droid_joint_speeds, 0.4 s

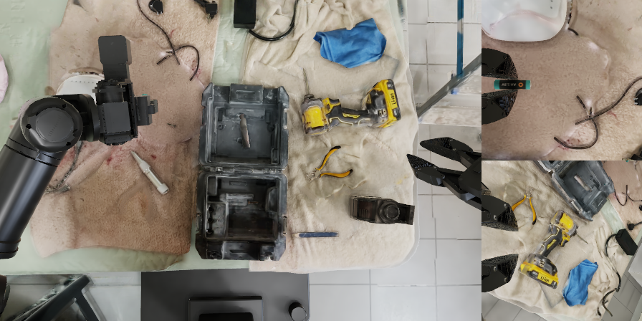R joints -33 -100 68 -118 -65 14 14, 358 -380 188, 44 36 -82, 64 -77 0, 33. L joints -31 27 -35 -80 91 56 59, 483 178 52, 30 1 -95, 3 -100 0, 13. Camera 292 -6 860, 8 -4 -100, -1 -100 4

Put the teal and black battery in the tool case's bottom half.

[0.00, 0.00, 0.00, 0.00, 0.00, 0.00, 0.00, 0.64, 0.04, -0.04, 0.09, -0.01, -0.06, 0.06, 0.01, 1.00]
